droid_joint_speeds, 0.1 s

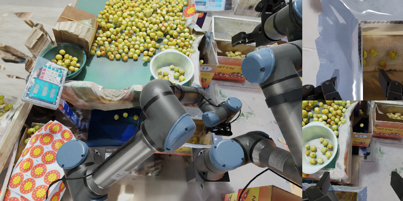R joints -72 -53 -111 -76 81 14, 374 -368 835, 52 1 -86, 0 -100 0, 88. L joints -151 -143 -79 -54 85 122, 208 -385 282, -12 5 -99, 7 100 5, 61. Camera -172 15 1333, 50 -2 -87, 0 -100 2

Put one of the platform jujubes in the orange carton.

[0.00, 0.00, 0.00, 0.00, 0.00, 0.00, 0.00, 0.00, 0.09, 0.01, -0.11, 0.00, 0.00, 0.29]
